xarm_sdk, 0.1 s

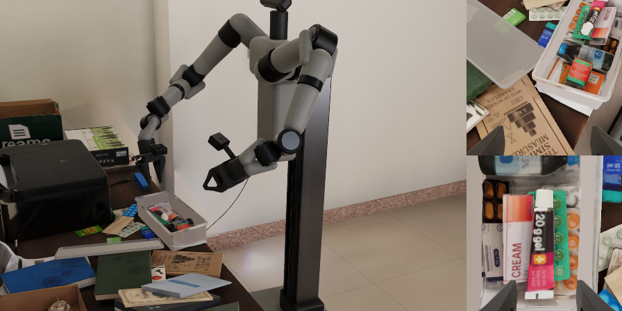R 483 73 142, -9 41 -91, 97 22 0, 34. L 388 400 250, 46 -67 -58, -82 -57 0, 50. Base. Camera 787 1720 832, -31 -89 -34, -94 33 0
right.set_servo_cartesian([483.4, 73.1, 142.3, 180.0, -24.6, 103.0])
right.set_gripper_position(326)
left.set_servo_cartesian([387.9, 400.5, 250.3, 179.6, -54.7, -54.8])
left.set_gripper_position(468)
base.move(0.0, 0.0, 0.0)

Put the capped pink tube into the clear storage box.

finish()
